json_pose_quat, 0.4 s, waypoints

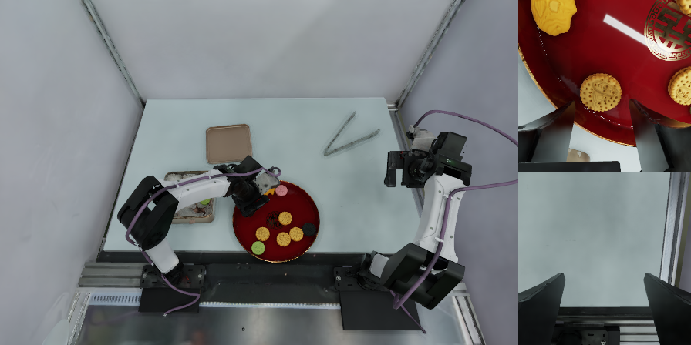R 254 -399 201, 56 1 -83, 1 -100 0, 85. L 234 74 42, 14 -31 -94, -87 -49 3, 59. Camera -169 6 959, 51 3 -86, 2 -100 -2
{"right": {"position": [0.254, -0.399, 0.201], "rotation": [0.002, -0.955, -0.003, -0.295], "gripper": 0.085}, "left": {"position": [0.234, 0.074, 0.042], "rotation": [0.099, 0.851, -0.496, 0.143], "gripper": 0.059}}

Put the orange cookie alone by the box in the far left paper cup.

{"right": {"rotation": [0.002, -0.956, -0.003, -0.295]}, "left": {"position": [0.235, 0.074, 0.024], "rotation": [0.085, 0.855, -0.490, 0.151]}}
